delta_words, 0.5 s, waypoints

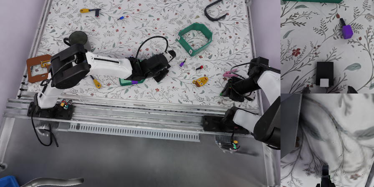R 398 828 267, -25 97 5, -22 -1 -98, 10. L 119 821 394, 56 71 43, 61 0 -79, 43. Camera 854, 0 95 31, 100 -1 0

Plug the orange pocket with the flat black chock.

R right 0 tipaway 0 close 10 L right 6 down 8 away 10 cw 1 close 1
